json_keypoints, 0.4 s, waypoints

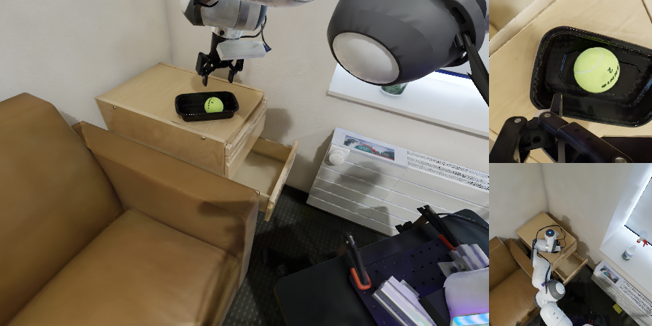R 772 251 133, 18 12 -98, -18 98 8, 88. Camera 59 438 504, 65 -28 -71, -34 -94 6
{"arm": {"points": [750.5, 237.4, 250.2, 781.8, 198.3, 128.4, 762.0, 304.5, 137.5]}}

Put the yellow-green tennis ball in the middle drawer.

{"arm": {"points": [766.8, 253.8, 147.9, 797.3, 212.9, 26.5, 777.6, 319.2, 34.2]}}
